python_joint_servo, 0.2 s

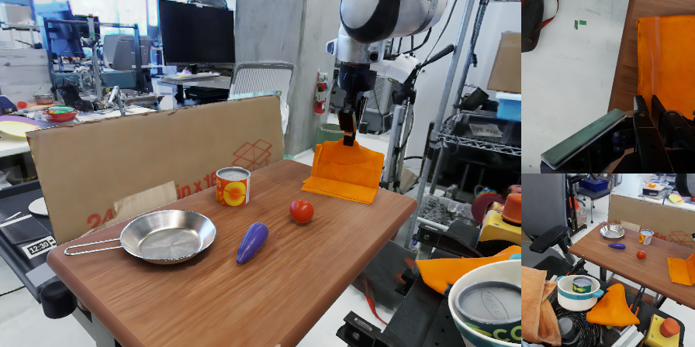R joints -19 31 -4 -112 -10 148 -28, 580 -262 103, 2 -14 -99, -24 96 -14, 9. Camera 259 409 300, 60 -71 -38, -74 -67 6
arm.servo_j([-0.339, 0.540, -0.062, -1.954, -0.170, 2.576, -0.492])
arm.gripper.move(0.009)

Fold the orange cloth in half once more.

arm.servo_j([-0.031, 0.461, -0.292, -2.137, -0.500, 2.731, -0.059])
arm.gripper.move(0.000)
